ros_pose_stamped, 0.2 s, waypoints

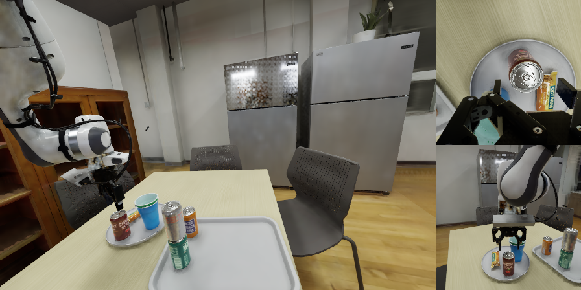R 484 269 148, 0 0 -100, 26 97 0, 76. Camera 87 -302 482, 92 30 -24, 29 -95 -10
pose: {position: {x: 0.4843, y: 0.2689, z: 0.1476}, orientation: {x: -0.130, y: -0.991, z: 0.000, w: 0.001}}
gripper: {position: 0.0755}

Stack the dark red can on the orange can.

pose: {position: {x: 0.4885, y: 0.2711, z: 0.1155}, orientation: {x: -0.131, y: -0.991, z: 0.002, w: 0.000}}
gripper: {position: 0.0759}
